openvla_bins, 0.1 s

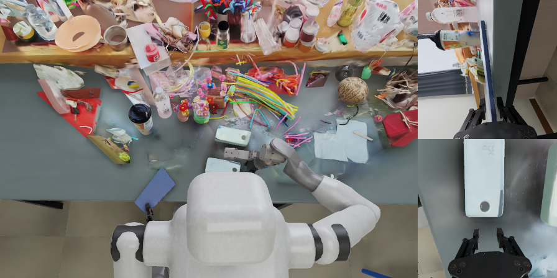R 153 124 1228, -25 28 93, 16 -93 33, 31. L -249 278 1223, -29 -88 38, 1 39 92, 21. Camera 1256, 1 -32 -95

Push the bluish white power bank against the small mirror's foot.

128 128 128 128 128 128 109 128 127 127 129 128 128 0
